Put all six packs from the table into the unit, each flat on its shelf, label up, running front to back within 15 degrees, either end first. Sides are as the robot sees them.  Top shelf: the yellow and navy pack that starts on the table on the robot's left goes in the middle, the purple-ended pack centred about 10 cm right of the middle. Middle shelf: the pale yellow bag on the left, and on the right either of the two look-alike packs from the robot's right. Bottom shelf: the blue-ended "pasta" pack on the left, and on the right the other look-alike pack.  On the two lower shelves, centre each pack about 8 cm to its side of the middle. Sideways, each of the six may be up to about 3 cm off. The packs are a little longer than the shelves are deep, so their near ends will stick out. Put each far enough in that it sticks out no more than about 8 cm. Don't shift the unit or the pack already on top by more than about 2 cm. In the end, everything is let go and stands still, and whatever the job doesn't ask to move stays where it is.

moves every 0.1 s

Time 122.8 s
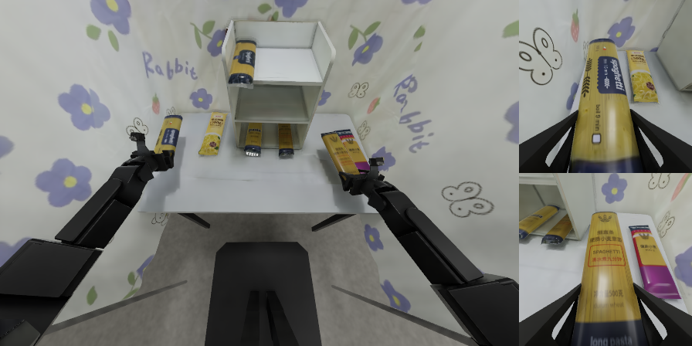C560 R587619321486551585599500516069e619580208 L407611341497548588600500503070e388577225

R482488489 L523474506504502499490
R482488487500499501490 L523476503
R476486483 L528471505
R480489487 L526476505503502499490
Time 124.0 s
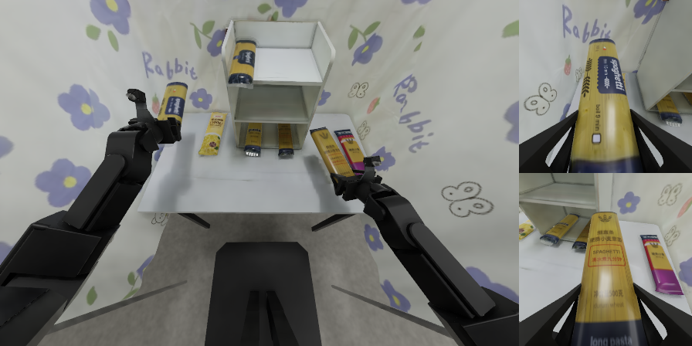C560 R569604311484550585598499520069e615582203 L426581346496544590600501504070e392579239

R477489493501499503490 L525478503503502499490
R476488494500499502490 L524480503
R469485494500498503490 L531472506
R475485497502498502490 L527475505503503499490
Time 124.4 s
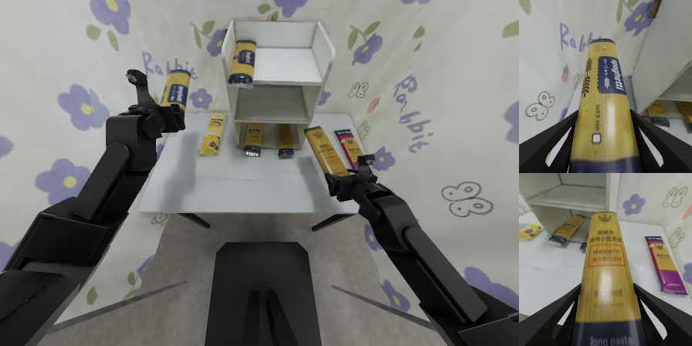C560 R563601310483551585598499521069e612585204 L433571348496543590600500504070e395579247

R476485501502499503490 L525477504503502500490
R476487503 L524480503
R470484505501498503490 L532472506
R475486503502498503490 L526476504503503499490
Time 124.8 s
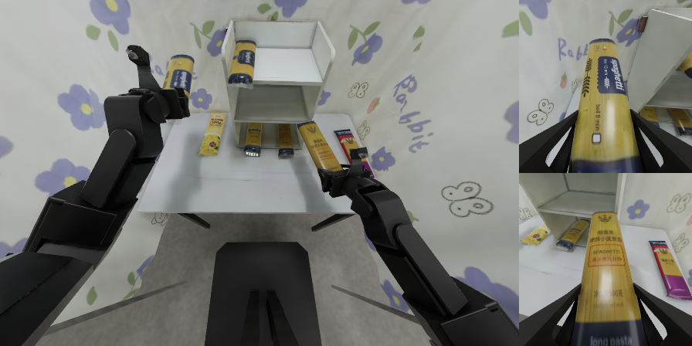C560 R555596311482550585598499521069e606590209 L439561349495542591600501505070e399578256

R479489506e479515511 L524478504503502499490
R479492510500501502490 L525481504
R475489515501502503490 L532473508
R481493512501501503490 L527478506502502499490
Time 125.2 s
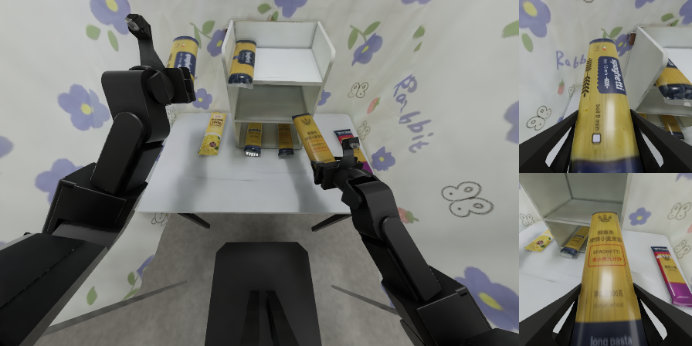C560 R549591316483548586598499520069e599596216 L447551351495541591600501505070e404576266

R483499513500502502490 L525482505
R484505517498503501490 L527483505
R480503523499504502490 L534474509501502500490
R484503517 L526482508e514487526
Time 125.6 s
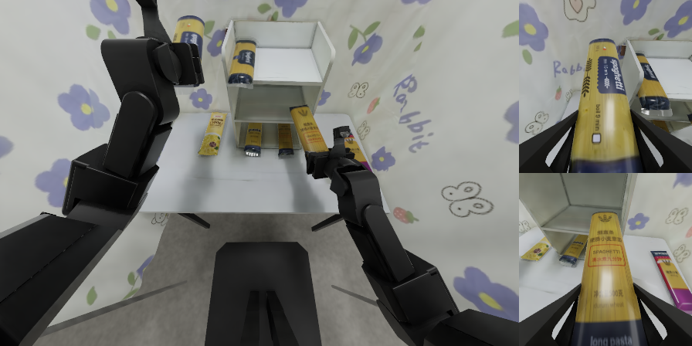C560 R545589323487547587599499515069e592600224 L455541353496539592600500504070e410572277

R485506516498502502490 L526490508e514487523
R486509520497504501490 L530493510498501501490
R483507526498505502490 L536486513
R484505518 L531489509
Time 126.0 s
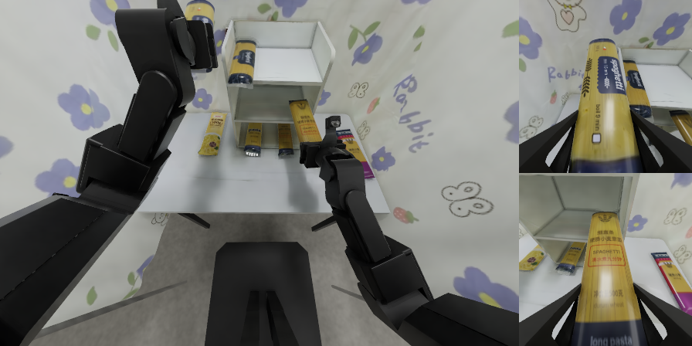C560 R542588331492547588600500509069e584602232 L464534355497539592600500504070e416568286

R486507516498502501490 L531497510499503501490
R487508520498503500490 L533504513498502502490
R482506526499504501490 L542503516
R484505519 L537502511498503500490
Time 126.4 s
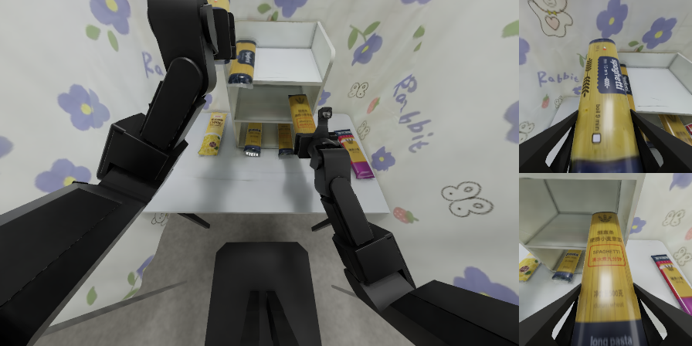C560 R540588338497546589600500503069e578602239 L475533359499539592600500502070e425566292

R486508518498501501490 L534505511498502500490
R487509521497502500490 L533507514498501501490
R485506527498503501490 L542507516498502501490
R485504519 L537506510498503501490
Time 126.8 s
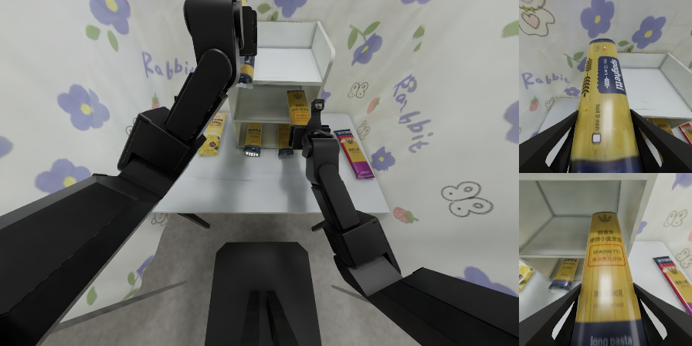C560 R538588347500547588600500500069e573602246 L486533363501540592600499500070e435565296

R488508518499501500490 L534507511499503502490
R490512521498502500490 L535508514499502502490
R488510527498502500490 L542510516497502501490
R487506520 L538508510497503501490
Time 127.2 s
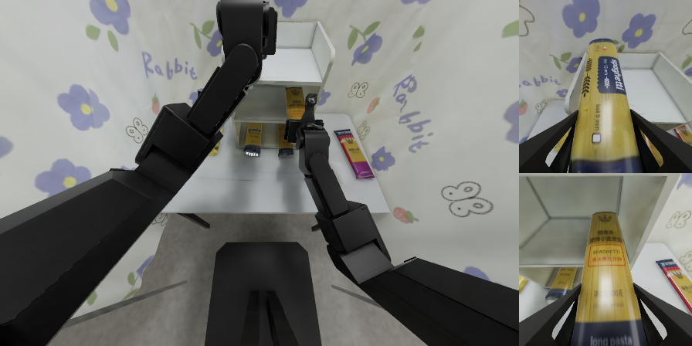C560 R536590355503547588600500497069e570601252 L497535368503541591600499498070e443563299

R491507517 L535511510497503502490
R494510518 L533514514498502502490
R493510522 L539518516497502502490
R491506515 L534514508497502501490
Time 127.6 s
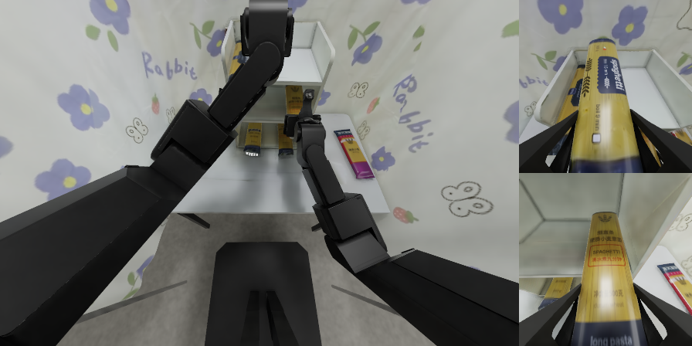C560 R536591361504547588600498496069e569599257 L506539373504543590600500496070e451562300

R491506515498500502490 L528521508497502502490
R491509518498500502490 L522526513498502502490e510497502
R492508516e497493515 L517527509496501502490e506495503
R492508515497499501490e499493515 L512527506496501504490
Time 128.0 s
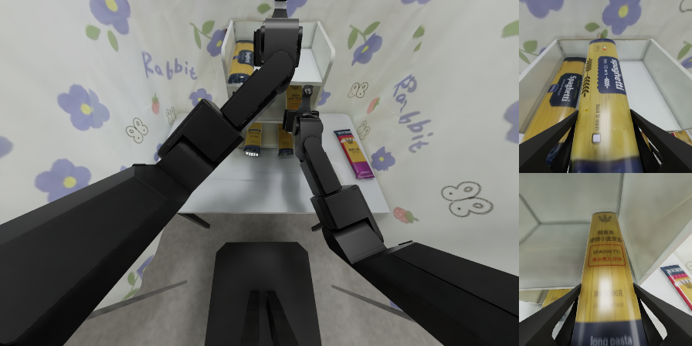C560 R536592367505547588600501494069e567597262 L512546377506546589600499494070e455562301

R492510514497498500490 L507520506
R493512514497498500490 L505524506497500502490
R494510508 L505523502496500501490
R493509507 L505522501496500501490
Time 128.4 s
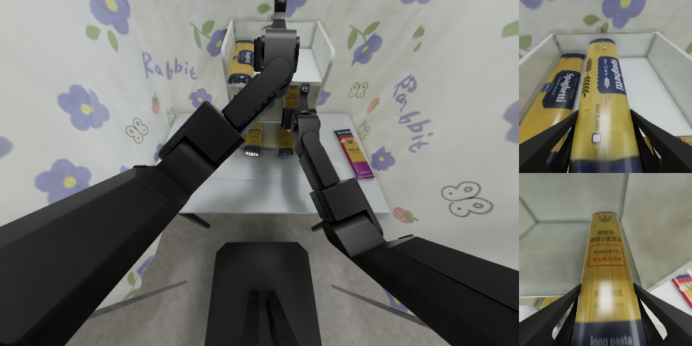C560 R535594371504549587600500496069e567595265 L512551380505547588600500495070e455562300

R493508507497499501490 L507518501e501499501
R494507508497499501490 L507518502497501500490e501497502
R495505507 L507516501498501504490
R494506506498500500490 L504510503
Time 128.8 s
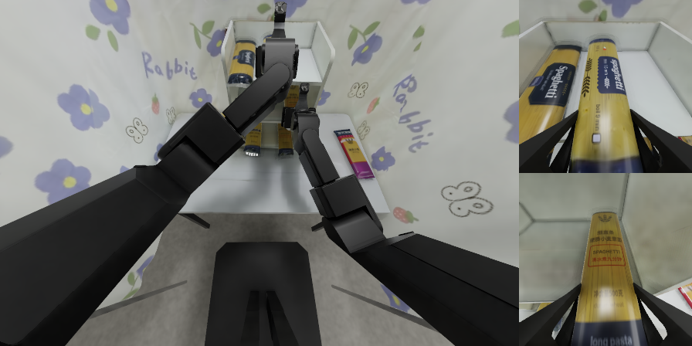C560 R536595374504550586600499496069e567594267 L513555380506550587600499494070e454562301

R494507505e501495508 L504510502499500502490
R492507505e501495509 L505512502
R490505505499497500490 L506512501
R493505503 L505511500e501497502
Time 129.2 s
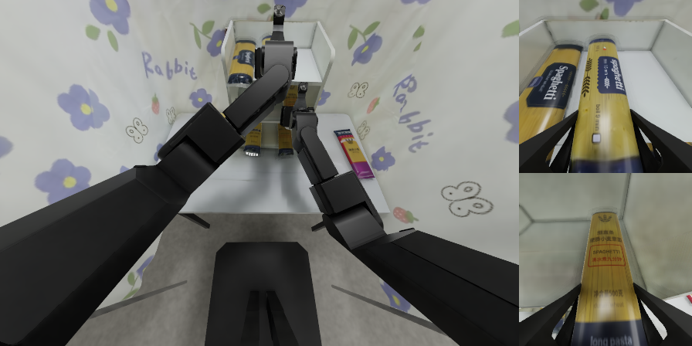C560 R535596375503551586600501495069e568593269 L512557382505550587600499495070e454562301

R496505501 L506510498e501497502
R496504501 L506506498499501503490
R495504501 L505502499
R496503500 L505502500
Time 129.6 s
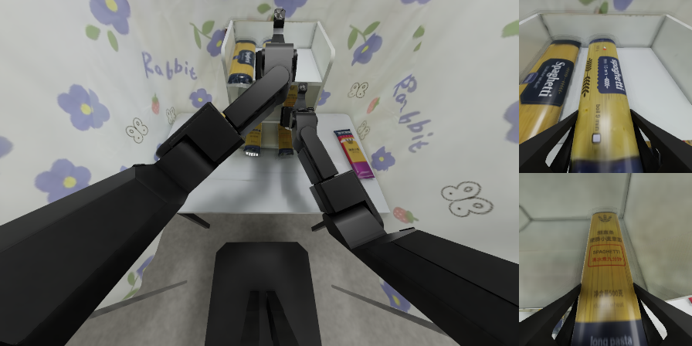C560 R535596376503551586600500496069e568593270 L513558381505551586600499495070e454562301

R496502500 L505503500
R497502500 L504503500
R497502500 L503502499
R499502499 L503502499
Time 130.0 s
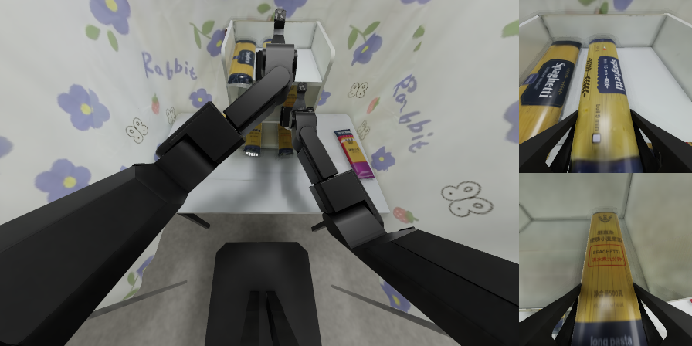C560 R535596376503551586600500496069e568593270 L513559382505551586600500495070e454561301

R499502499 L503502499
R499502499 L503502499
R500502499 L503502499
R500502499 L502502499
R500502499 L501501499
R500502499
hold
R500502499
R500502499
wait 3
R499502499
hold
hold
R500502499
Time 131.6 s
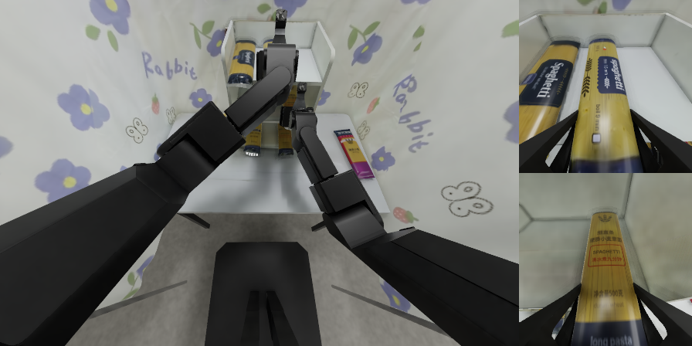C560 R535596376503551586600500496069e568593270 L513559381505551586600500495070e454561301

R500501500499500500519 L500501499500500500514
R500501500499500500519 L500501499500500500509
R500502500499500500518 L500501500500501500508
L499503501
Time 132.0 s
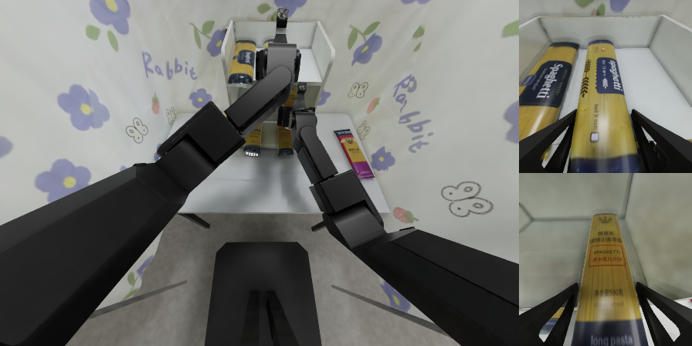C560 R534596376503551586600500496085e568593270 L514558381505550586600500494077e454561301

L497503501
L497503501
L498503501
R500502493504500500500 L498489495500499500500
R500503486508500500500 L498474490501499500500
R499506470506500500500 L501464481508501500500
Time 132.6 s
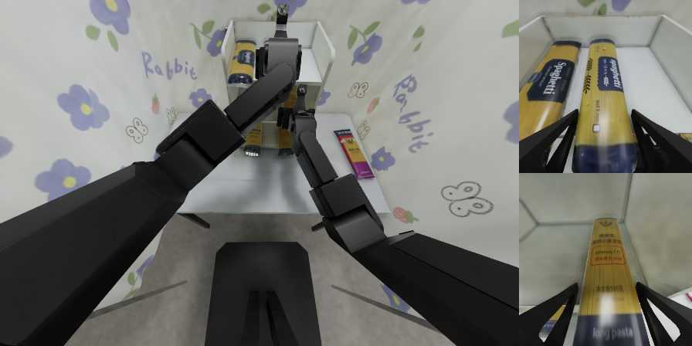C560 R534597373503546589600501496085e568595266 L514554378504550586600500495077e454560302

R498505461504500499500 L500464475512501500500
R500495467505500499500 L500479474508502500500
R503491468503500500500 L495491473503502500500e484497500
R504491465 L487500471e479499499
